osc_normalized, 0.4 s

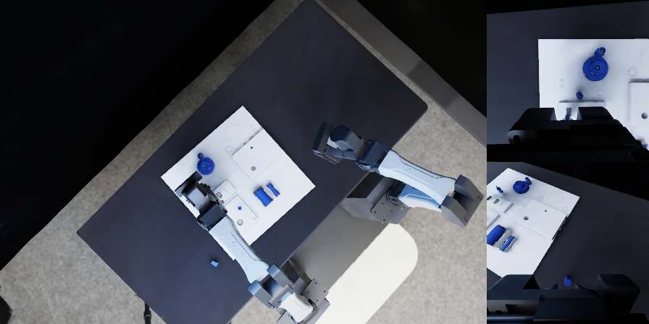R 297 -201 76, 54 19 -82, 34 -94 0, 36. L 463 190 52, 32 -4 -95, -12 -99 0, 8. Camera 402 99 1428, 5 -6 -100, -75 -66 0

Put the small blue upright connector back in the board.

[0.050, 0.001, -0.168, 0.002, -0.036, 0.006, 0.02, 0.004, -0.003, -0.023, 0.000, 0.000, 0.000, 0.78]
